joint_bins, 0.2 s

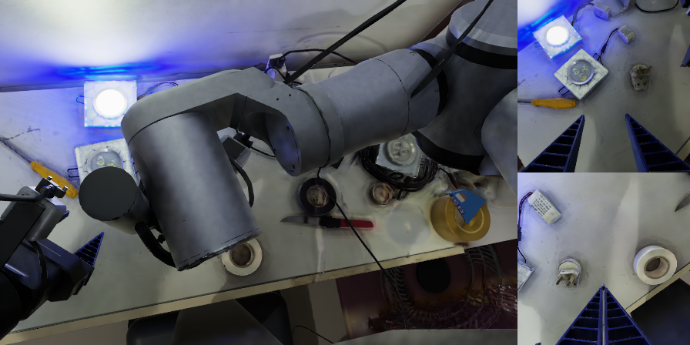R joints -68 -25 79 -115 -59 90 58, 187 0 72, 2 -4 -100, -68 -73 2, 5. L joints 30 44 -19 -144 24 51 97, 209 151 82, 48 -41 -77, -66 -75 -1, 55. Camera 135 6 623, 20 -20 -96, -17 -97 17

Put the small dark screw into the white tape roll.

132 112 134 112 128 120 131 2 127 110 110 132 107 130 131 134
